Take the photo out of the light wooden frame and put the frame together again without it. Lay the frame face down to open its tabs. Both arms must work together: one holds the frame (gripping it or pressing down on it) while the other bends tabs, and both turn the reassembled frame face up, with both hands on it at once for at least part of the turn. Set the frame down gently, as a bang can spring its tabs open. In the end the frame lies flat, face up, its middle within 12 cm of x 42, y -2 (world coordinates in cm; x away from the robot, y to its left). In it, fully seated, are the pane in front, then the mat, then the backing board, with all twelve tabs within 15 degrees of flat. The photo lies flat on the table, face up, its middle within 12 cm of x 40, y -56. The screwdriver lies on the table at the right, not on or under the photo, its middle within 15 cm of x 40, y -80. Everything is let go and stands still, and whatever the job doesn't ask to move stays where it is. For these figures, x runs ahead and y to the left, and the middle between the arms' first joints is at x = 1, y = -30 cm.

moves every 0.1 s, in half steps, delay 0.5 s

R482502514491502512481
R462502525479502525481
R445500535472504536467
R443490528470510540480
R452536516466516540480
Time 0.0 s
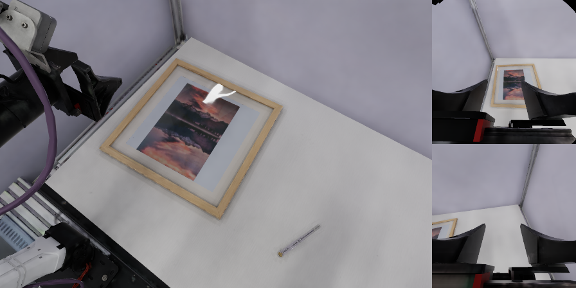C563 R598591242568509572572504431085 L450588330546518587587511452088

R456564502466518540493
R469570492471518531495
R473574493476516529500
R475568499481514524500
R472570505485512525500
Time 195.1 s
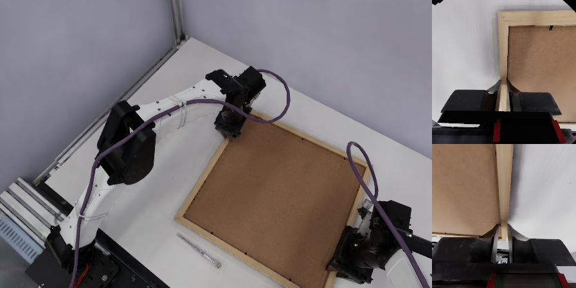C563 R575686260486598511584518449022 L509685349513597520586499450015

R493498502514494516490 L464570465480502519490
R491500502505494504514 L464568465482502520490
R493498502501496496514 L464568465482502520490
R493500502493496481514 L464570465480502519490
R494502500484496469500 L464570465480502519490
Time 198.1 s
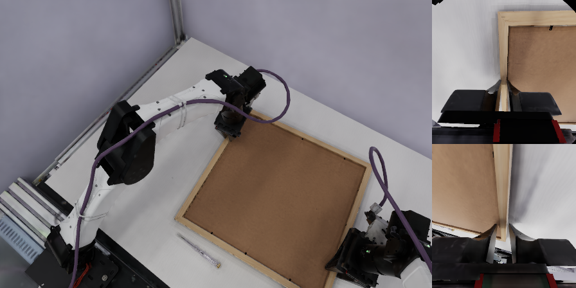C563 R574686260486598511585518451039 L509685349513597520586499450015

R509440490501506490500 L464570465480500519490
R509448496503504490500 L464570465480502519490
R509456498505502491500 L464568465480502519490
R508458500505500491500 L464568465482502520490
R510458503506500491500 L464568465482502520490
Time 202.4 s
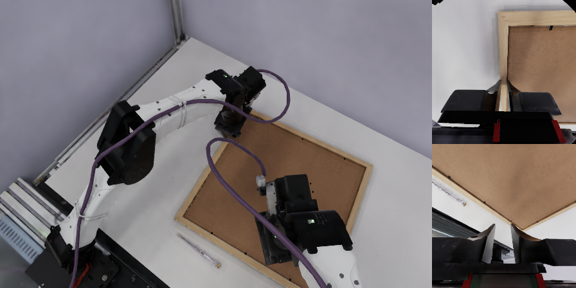C563 R531666271492599515595503530040 L509685349513597520586499450015

R417500531514442508500 L464568465480502519490
R416512533516444509500 L464568465480502519490
R419524532514448508500 L464570465480502519490
R432528527512458508500 L464568463480502519490
R443532526511466507500 L464568465482502520490
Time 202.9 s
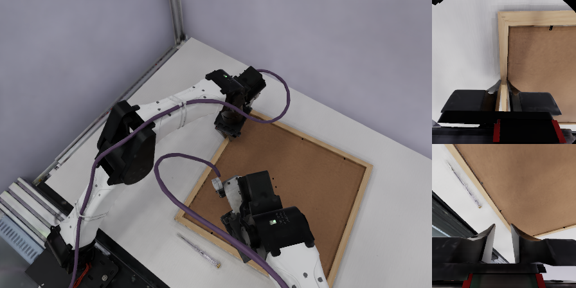C563 R517666275485597518582502557040 L509685349513597520586499450015

R454526525510472509500 L464570465480502519490
R458522524510476509500 L464570465480502519490
R461520520508480508500 L464570465480502519490
R464518517508482508500 L464568463480502519490
R469516514506484508500 L464570465480502519490
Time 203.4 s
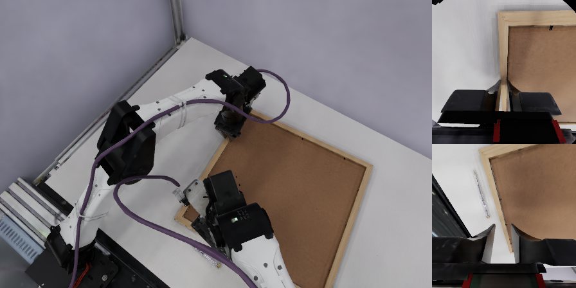C563 R503672279479596517564500577040 L509685349513597520586499450015

R472512513506486508500 L464570465480502519490
R475514510504486507500 L464570465480502519490
R475514510504486507500 L464568465480502519490
R475514508504486507500 L464570463480502519490
R478510506504488507500 L464570465480502519490
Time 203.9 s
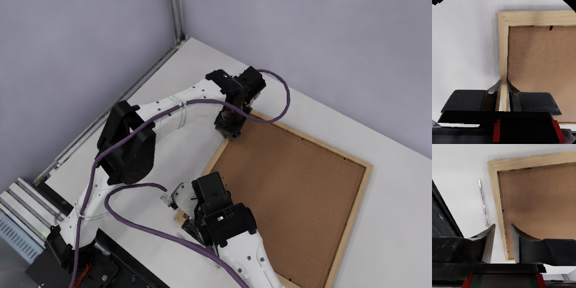C563 R499676281477596518557498582040 L509685349513597520586499450015

R482506505502490507500 L464570463480502519490
R485504502502492507500 L464568463480502519490
R487504501500492506500 L464568465480502519490
R487502501500492506500 L464570465480502519490
R487502501500492506500 L464568465482502520490
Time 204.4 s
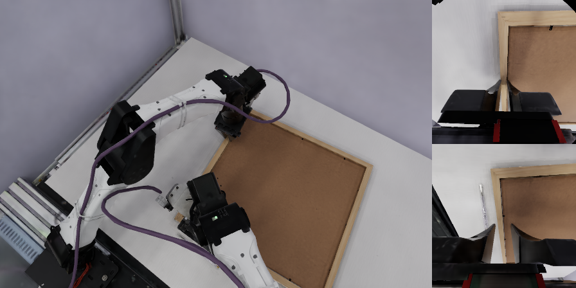C563 R496678282476595519554497584040 L509685349513597520586499450015

R489502501500494506500 L464568465482502520490
R492502500501496504500 L464570465480502519490
R496502501 L464570465480502519490
L464570465480502519490
R503502497 L464568465482502520490
